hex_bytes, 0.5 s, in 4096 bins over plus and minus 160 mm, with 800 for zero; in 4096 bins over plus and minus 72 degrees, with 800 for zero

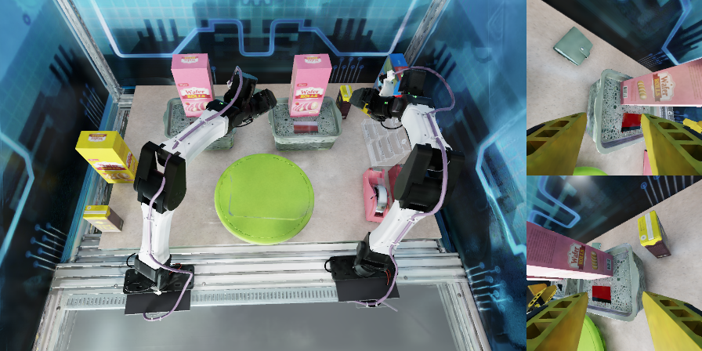R 321 724 670, -53 58 62, 77 64 5, 60. L 17 737 669, 44 60 67, 77 -64 7, 61. Camera 931, 2 87 48, 100 -2 0

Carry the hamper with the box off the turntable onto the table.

8047FB7FD80680180156E7F580080280080080056E
